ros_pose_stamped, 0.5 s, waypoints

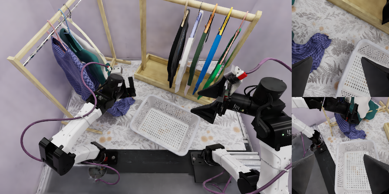R 109 -141 473, 41 90 -16, 88 -43 -21, 91. L 306 156 243, 80 -18 -57, -4 -97 24, 92. Camera -177 31 961, 52 2 -85, 2 -100 -1
right_pose: {position: {x: 0.1095, y: -0.1413, z: 0.4732}, orientation: {x: -0.681, y: -0.342, z: -0.504, w: 0.407}}
right_gripper: {position: 0.0915}
left_pose: {position: {x: 0.3058, y: 0.1555, z: 0.2427}, orientation: {x: 0.886, y: 0.038, z: 0.447, w: 0.118}}
left_gripper: {position: 0.0918}

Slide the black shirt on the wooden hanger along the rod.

right_pose: {position: {x: 0.1695, y: -0.1404, z: 0.4932}, orientation: {x: -0.646, y: -0.334, z: -0.612, w: 0.311}}
right_gripper: {position: 0.0820}
left_pose: {position: {x: 0.2764, y: 0.1151, z: 0.2927}, orientation: {x: 0.857, y: -0.057, z: 0.465, w: 0.215}}
left_gripper: {position: 0.0801}
